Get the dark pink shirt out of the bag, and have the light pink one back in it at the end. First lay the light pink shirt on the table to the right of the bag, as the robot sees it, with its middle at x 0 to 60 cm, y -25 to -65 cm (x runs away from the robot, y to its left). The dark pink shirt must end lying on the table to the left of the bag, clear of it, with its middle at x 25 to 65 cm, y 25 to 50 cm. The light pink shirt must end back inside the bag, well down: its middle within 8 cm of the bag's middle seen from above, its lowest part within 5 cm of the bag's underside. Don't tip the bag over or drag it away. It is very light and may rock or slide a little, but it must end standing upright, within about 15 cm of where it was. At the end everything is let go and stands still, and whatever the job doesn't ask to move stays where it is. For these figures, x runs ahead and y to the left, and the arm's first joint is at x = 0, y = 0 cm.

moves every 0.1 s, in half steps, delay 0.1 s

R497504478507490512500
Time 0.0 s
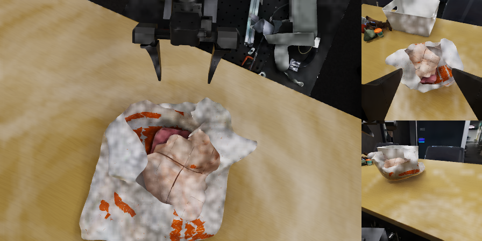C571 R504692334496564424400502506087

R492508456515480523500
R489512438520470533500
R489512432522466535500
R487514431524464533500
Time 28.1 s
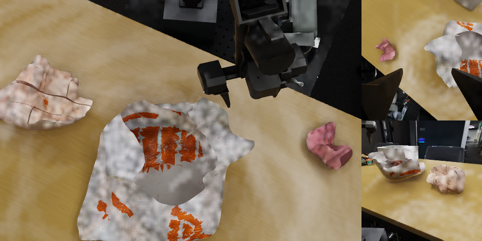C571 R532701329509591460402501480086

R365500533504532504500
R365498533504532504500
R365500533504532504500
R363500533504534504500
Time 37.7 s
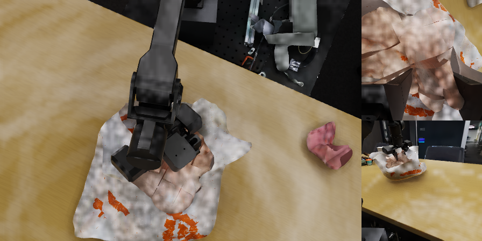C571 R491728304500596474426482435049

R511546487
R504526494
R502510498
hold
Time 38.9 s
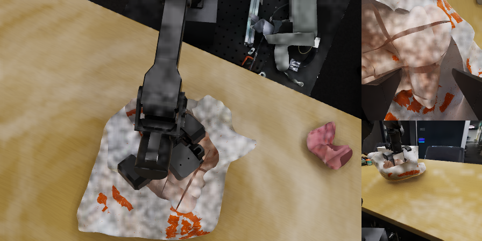C571 R493736303500596474426482435087

hold
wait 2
R502476504
R502452508
R503424514496500500500
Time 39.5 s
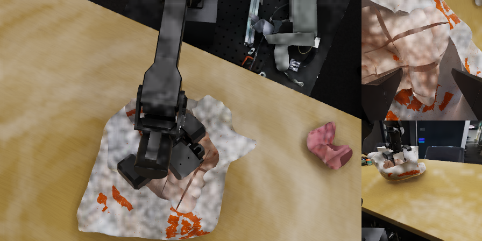C571 R493733303500597474426482435086

R503410518494500500500
R501396522484500501500
R499388526476500503500
R497406522478500503500
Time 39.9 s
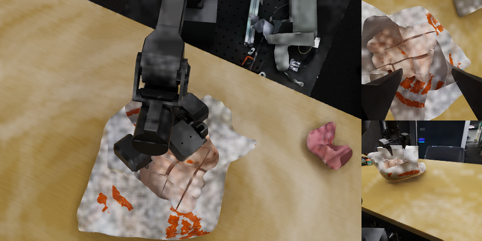C571 R493714307499594467426477437086

R499426518482500503500
R501464510492500502500
R500490504
hold
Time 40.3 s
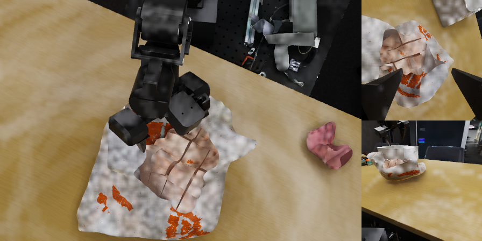C571 R493701309497590457426469440086

hold
hold
hold
hold
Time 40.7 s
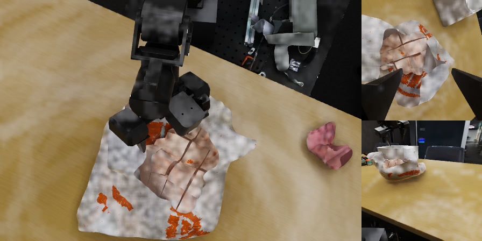C571 R493701310497590457426469440086

hold
hold
hold
hold
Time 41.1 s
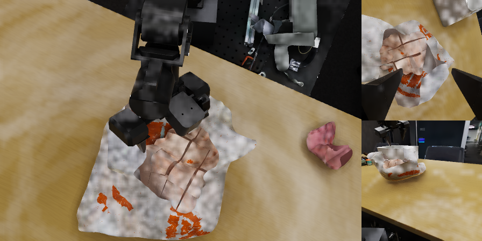C571 R493701309497590457426469440086

hold
hold
hold
hold
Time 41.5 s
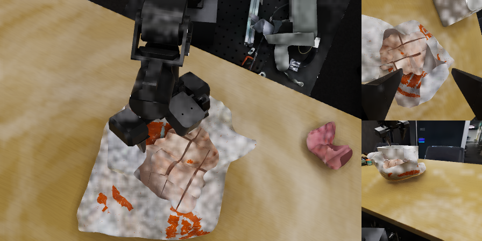C571 R493701309497590457426469440086

done
